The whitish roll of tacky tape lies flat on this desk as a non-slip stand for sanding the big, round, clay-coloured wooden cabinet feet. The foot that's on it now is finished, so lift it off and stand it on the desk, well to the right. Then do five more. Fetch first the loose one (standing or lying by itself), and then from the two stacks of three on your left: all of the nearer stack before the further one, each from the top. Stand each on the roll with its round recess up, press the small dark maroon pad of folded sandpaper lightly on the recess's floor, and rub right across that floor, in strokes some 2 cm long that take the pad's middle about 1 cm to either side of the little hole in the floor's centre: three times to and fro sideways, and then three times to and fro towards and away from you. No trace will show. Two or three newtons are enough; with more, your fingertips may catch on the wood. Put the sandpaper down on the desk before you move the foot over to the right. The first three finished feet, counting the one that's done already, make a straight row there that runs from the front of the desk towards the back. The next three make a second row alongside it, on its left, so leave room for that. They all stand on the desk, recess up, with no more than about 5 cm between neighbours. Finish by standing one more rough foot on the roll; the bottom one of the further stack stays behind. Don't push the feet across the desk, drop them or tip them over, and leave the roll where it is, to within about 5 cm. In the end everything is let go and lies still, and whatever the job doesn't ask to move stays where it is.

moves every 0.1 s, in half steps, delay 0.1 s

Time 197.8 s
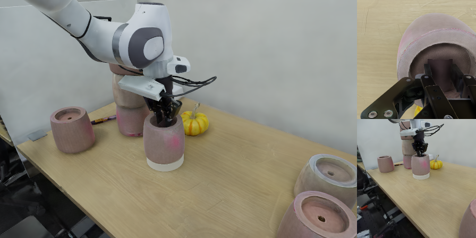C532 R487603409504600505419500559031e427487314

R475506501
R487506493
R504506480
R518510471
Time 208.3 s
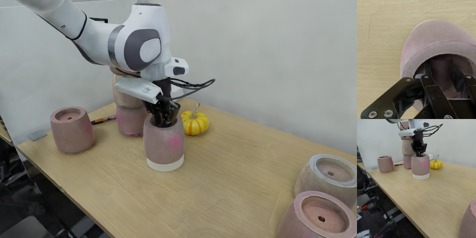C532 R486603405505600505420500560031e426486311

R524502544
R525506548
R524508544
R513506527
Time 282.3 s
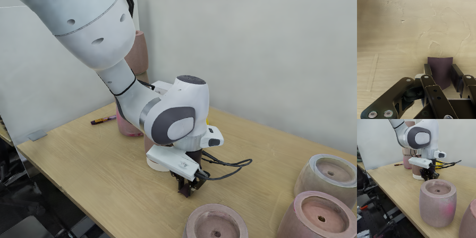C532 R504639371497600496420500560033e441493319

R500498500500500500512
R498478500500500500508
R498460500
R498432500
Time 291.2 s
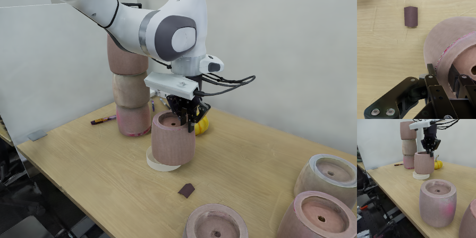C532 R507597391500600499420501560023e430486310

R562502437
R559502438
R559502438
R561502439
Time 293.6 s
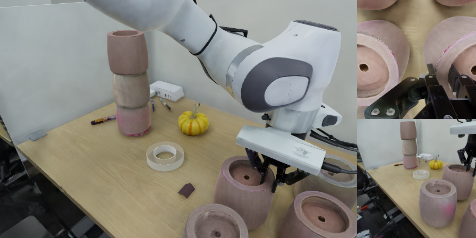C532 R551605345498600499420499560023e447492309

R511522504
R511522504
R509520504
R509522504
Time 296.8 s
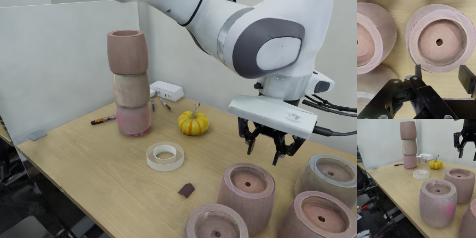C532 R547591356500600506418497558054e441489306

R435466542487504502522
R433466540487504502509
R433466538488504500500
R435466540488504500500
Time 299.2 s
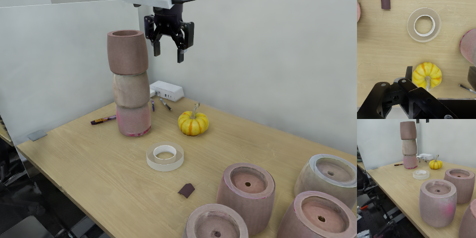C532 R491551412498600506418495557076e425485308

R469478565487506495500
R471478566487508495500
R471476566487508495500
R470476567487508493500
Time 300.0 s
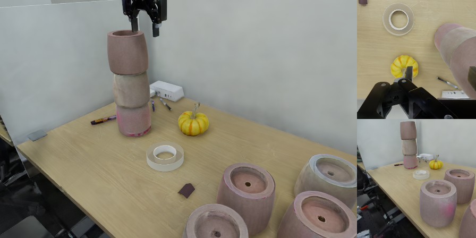C532 R473538431497600505417494556076e427489319

R469482573489510494500
R468488577489510492500
R471514574489510492500
R476532569489510492500
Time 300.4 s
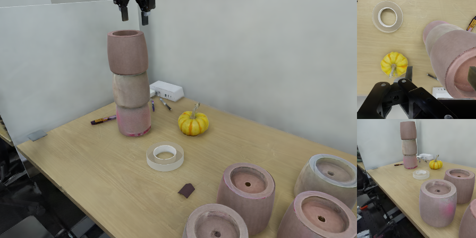C532 R465532440496600505417494556076e428493327

R487544555489510492500
R501552535489508492500
R511554518489508492500
R516550509491508492500
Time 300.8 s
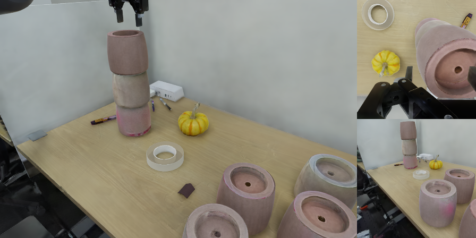C532 R460535447496600504417494556076e429497334

R517546507494510491500
R517546505494510491500
R516542503494510491500
R516544501494508491500
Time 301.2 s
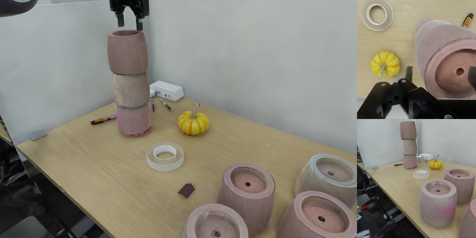C532 R460539448495600503417495556076e429497335

R516542501494508491500
R516544499494508491500
R515540497494508491500
R515534497494508491500
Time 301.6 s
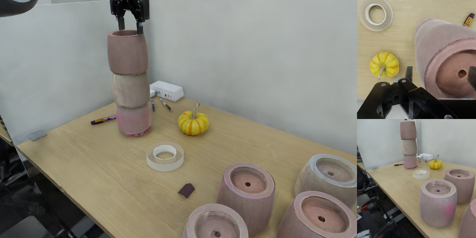C532 R460542449495600503417495556076e429497335

R515528495494508491500
R515524495494508491500
R515524495494508489500
R515524495494508489500
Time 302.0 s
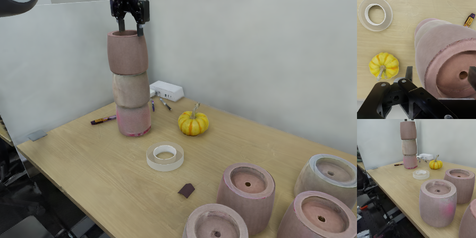C532 R460543449495600503417495556076e429497335

R511522496496508491500
R504514499497504495500
R502506498
hold
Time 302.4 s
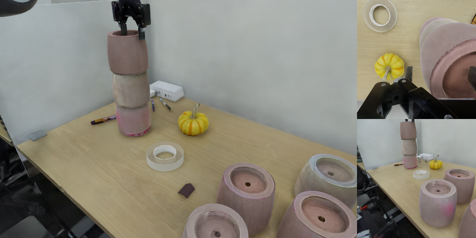C532 R461546448499600500419499559076e429497335

R504496501
R504496501
R502496500
hold
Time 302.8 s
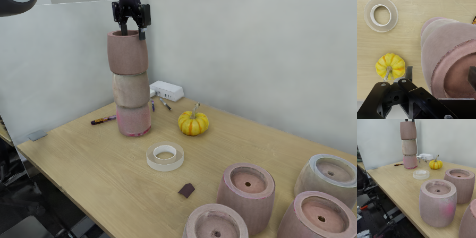C532 R462546448500600500419500559076e429497335

hold
hold
hold
hold
R500498498500510500488
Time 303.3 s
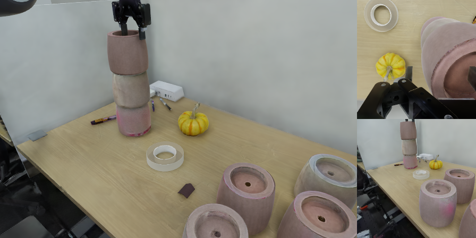C532 R462546448500600500419500559076e429497335

R501500496500522500488
R501500494500530500476
R501500494500534500487
R499502494500524500460
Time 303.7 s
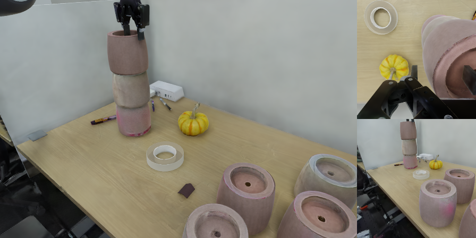C532 R462545448500600501425500567058e429497335

R499504496500516502460
R497504495500508502460
R497504495500504502464
R495504495500502502479
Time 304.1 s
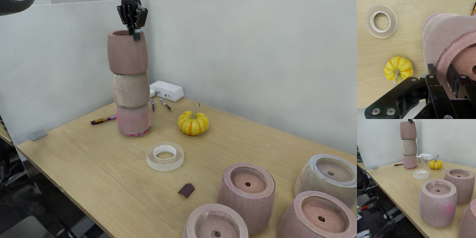C532 R463545448501600501431500572021e429497335

R495506495500502502479
R495506495500502502479
R495506495
R495496495
R495486497
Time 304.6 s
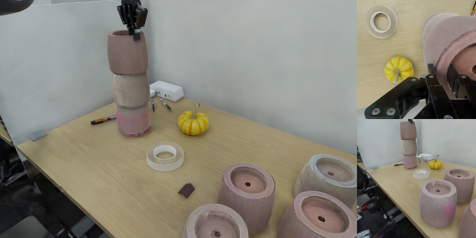C532 R463545448501600501432500573021e429497334

R495472497
R495458497
R495458497
R496458499
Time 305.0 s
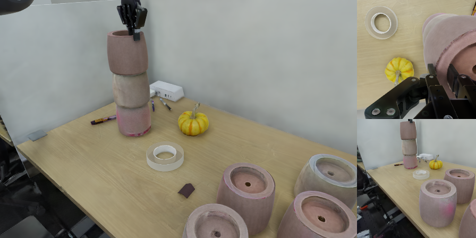C532 R463545447500600500432500573021e428497334

R499460506
R500462510
R502464513
R503468517
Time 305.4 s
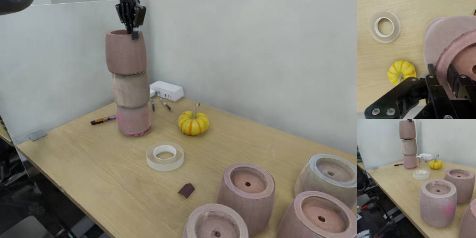C532 R462543445500600498432501573021e428497335

R503474517
R503482515
R502490511
R501498504
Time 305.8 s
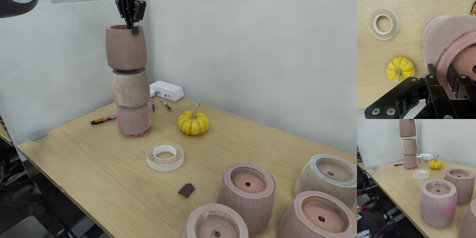C532 R462540447500600500432500573021e429498336

hold
hold
hold
R496498497
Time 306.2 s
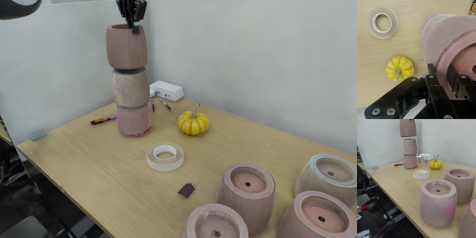C532 R463540448500600500432500573021e429498336

R496498497
R510498482
R521496465500496500490
R540494443
R552492421
R558490405500494500490
R559488400502494500490
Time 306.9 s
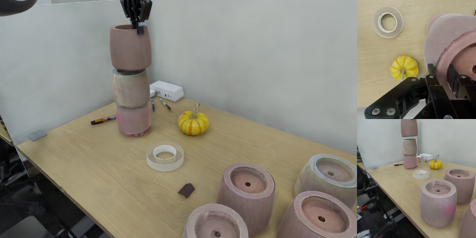C532 R468539443500600499431500573021e430497333

R554490401502492500490
R552494404504492501490
R551498406504494499490
R551500408504494499490
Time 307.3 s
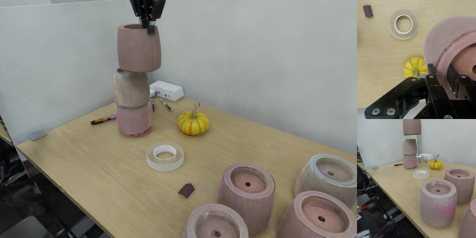C532 R478537430499600499429500571021e429492325

R551500408504494499490
R551500408504494499490
R551504410504494499490
R551508410504492499490
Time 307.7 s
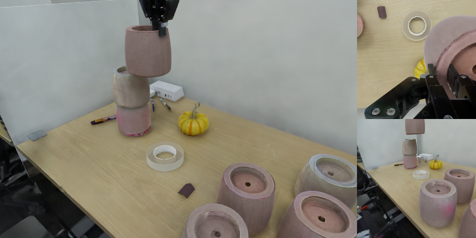C532 R486536419499600499428500569021e428488317

R546526413504492499490
R543540417504492499490
R532564431504494499490
R524580442502494498490
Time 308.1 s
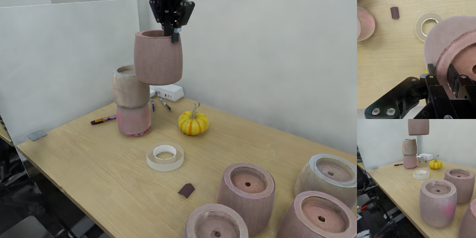C532 R495538408500600499426500567021e427486311

R511594457502494498490
R502600468502492498490
R494600476504492499490
R492598480504492499490
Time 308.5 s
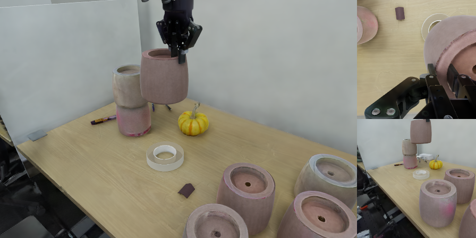C532 R499552404499600499425500566021e426485309

R490596480504492499490
R490594480504492499490
R492594480502492498490
R491594482502492498490
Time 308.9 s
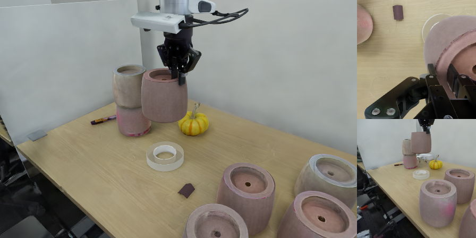C532 R498567403499600499423500564021e426485308

R493594484502492498490
R496598487502492498490
R498598491502492498490
R498598491502492500490
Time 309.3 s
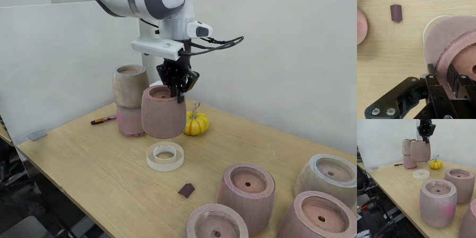C532 R498580402500600499422500562021e427485309

R497570493502494500490
R497562493502494500490
R497552493502494498490
R497540493502494498490
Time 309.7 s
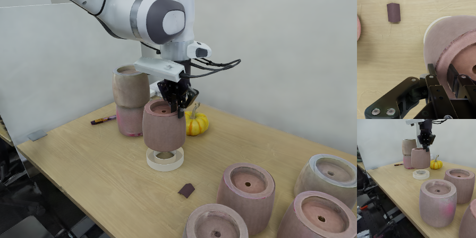C532 R498592402500600499421500561021e429487312

R496540491502494500490
R496538491502494500490
R496536491502494500490
R496528491
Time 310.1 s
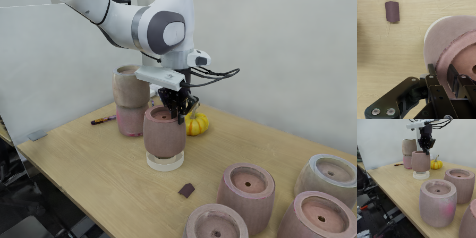C532 R498597402500600499421500561021e430487314

R496524491
R496522491
R496522491
R496522491
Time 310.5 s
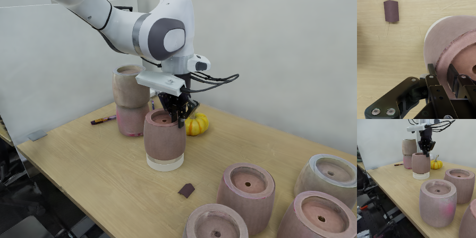C532 R498600402500600499421500561021e431488315

R496522491
R496522491
R496518491
R494512491
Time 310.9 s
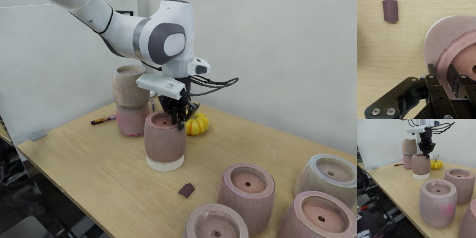C532 R498602402500600499421500561021e431488316

R494508491
R494508491
R494508491
R494508491
R494508491
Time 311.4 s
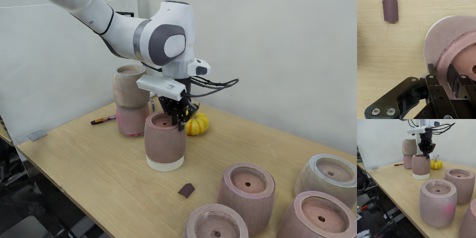C532 R498603402500600499420500560021e431488316

R494506491
R491506492
R491506492
R493504495
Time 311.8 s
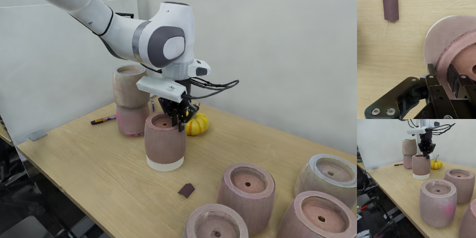C532 R498603402500600501419500559021e431488315

R493504495
R493504495
R493504495
R493504495
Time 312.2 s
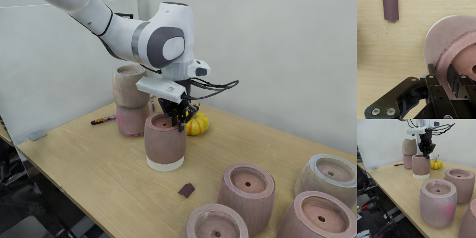C532 R498603402500600501419500559021e431488315

R493504495
R493504495
R493504495
R493504495
R495504495
R495504497
R496502497
R498502500
R500500500
R500500500498500502540
R500500500498500502540
R500500500498500502540
R505498503500500500538
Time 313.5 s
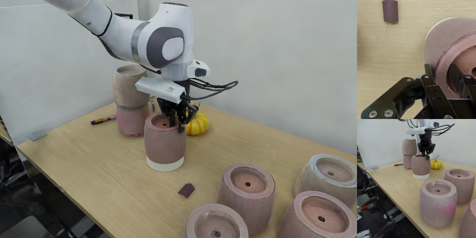C532 R497604401499600500419499559037e431488315

R513492507502502498525
R517492505502502498512
R515492507
R513494507
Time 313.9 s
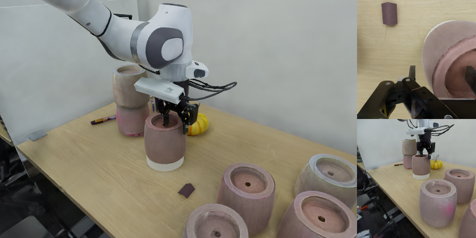C532 R497604401499600500419499559068e431488315

R511496508
R507498505
R503502505
R502504502
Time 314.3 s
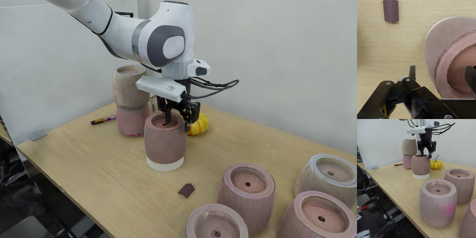C532 R498602401500600500419499559068e431488315

R500504502
R500504502
R500504502
R500504502
R500504502
R500504502
R500504502
R500504502
R502504502
hold
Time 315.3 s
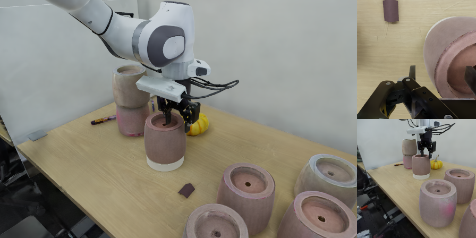C532 R498603401499600500419499559068e431488315

hold
hold
hold
hold
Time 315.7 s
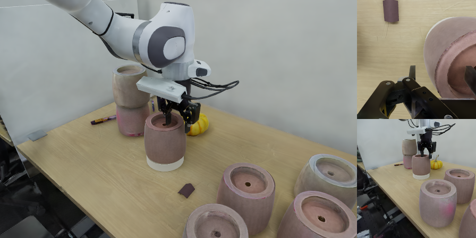C532 R498603401499600500419499559068e431488315

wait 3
R500482500
R500464500
R500440492
R498422479
